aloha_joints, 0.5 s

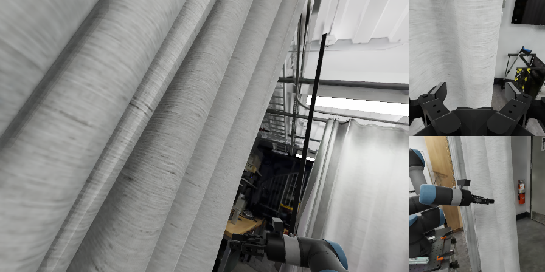R joints -245 -106 143 -145 -22 -72, 464 -134 315, 89 29 -35, 32 -95 3, 85. Camera 231 460 473, 66 -72 21, -73 -55 40
[-4.273, -1.850, 2.498, -2.531, -0.379, -1.265, 1.00]

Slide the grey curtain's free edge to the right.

[-4.322, -1.908, 2.499, -2.366, -0.362, -1.383, 1.00]
